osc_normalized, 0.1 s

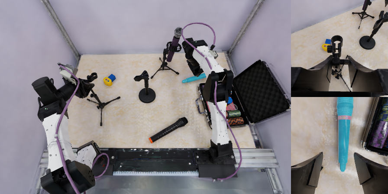R 509 -275 93, 22 -55 -80, -95 -29 -6, 70. L 300 313 275, 83 -49 -26, -50 -86 0, 38. Camera -109 18 862, 49 3 -87, 0 -100 -4

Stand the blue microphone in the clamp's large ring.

[0.002, -0.001, 0.001, -0.001, -0.009, -0.001, -0.57, 0.000, -0.001, 0.002, -0.004, 0.001, 0.002, 0.42]
